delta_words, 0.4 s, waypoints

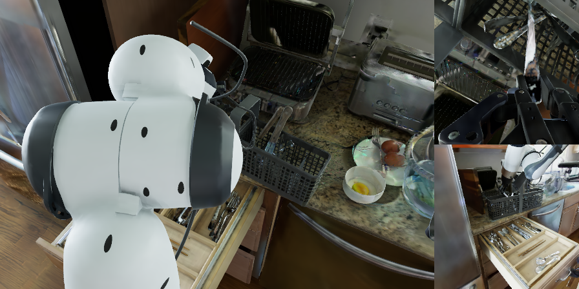R -3 694 773, 43 77 48, -90 39 17, 20. Camera 866, 0 75 66, 100 0 0

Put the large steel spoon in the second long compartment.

R left 31 up 151 away 24 tipaway 0 close 20
